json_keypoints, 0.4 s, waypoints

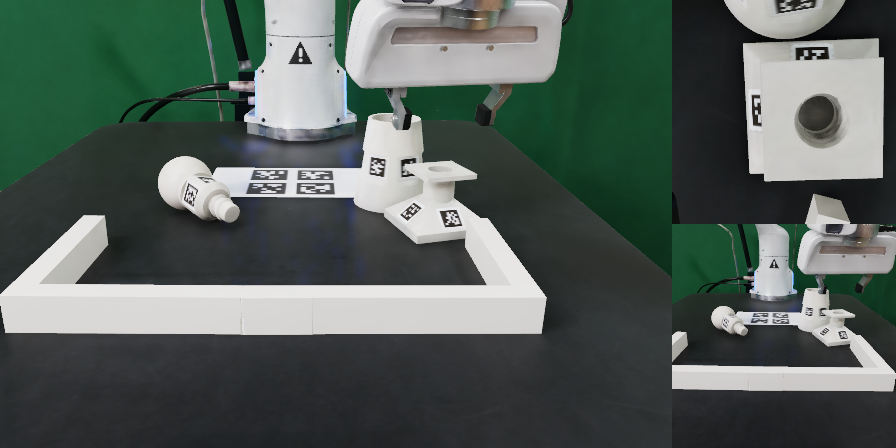R 461 128 123, -21 -4 -98, -20 98 0, 72. Camera 1078 -28 240, -93 8 -35, 8 100 2
{"arm": {"points": [485.8, 132.5, 240.8, 470.3, 82.7, 123.3, 451.5, 172.7, 123.6]}}

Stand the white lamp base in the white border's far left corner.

{"arm": {"points": [467.2, 136.1, 169.8, 453.0, 85.3, 52.3, 431.2, 176.1, 52.8]}}
